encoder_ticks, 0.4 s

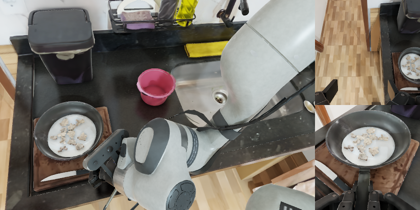R joints 142 -38 -108 -158 -149 137 126, 315 24 208, 57 40 -72, 57 -82 0, 21. L joints 6 -62 4 -162 1 126 9, 346 361 542, 45 1 -89, -2 -100 -2, 88. Camera 71 -3 864, 51 -25 -83, -26 -96 13
3666,1621,815,253,358,3608,3481,21,2122,1341,2094,210,2063,3479,2147,88

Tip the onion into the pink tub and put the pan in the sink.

3661,1620,814,254,352,3615,3476,0,2122,1341,2094,210,2063,3479,2147,88
